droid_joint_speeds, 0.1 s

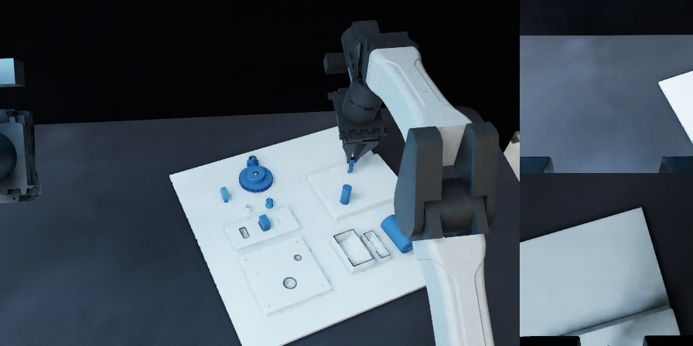R joints 2 146 140 -65 -1 0, 529 -234 56, 34 2 -94, 3 -100 -1, 9. L joints 0 73 73 -42 1 1, 340 244 227, 74 -3 -67, -3 -100 1, 23. Camera -119 3 709, 69 -8 -72, -10 -99 1

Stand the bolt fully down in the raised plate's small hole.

[0.00, 0.01, -0.02, 0.03, 0.00, 0.00, 1.00, 0.00, 0.00, 0.00, 0.00, 0.00, 0.00, 0.69]
